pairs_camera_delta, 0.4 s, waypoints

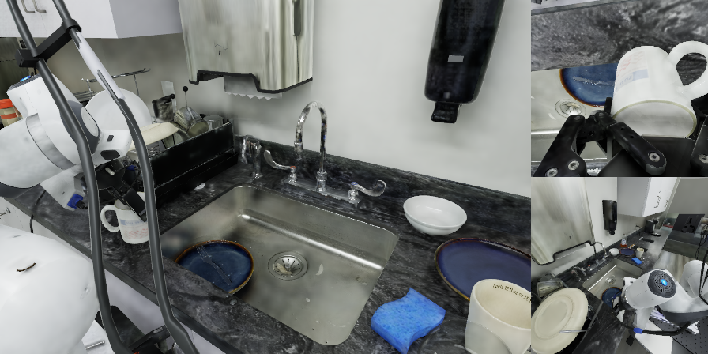R -303 81 757, 26 70 67, -72 -31 61, 82. Camera 502, -4 -89 -46

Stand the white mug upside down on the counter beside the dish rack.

position x=-64 y=+3 z=+29 rotation rx=-0.6 ry=+1.6 rz=-0.7 grip=-41
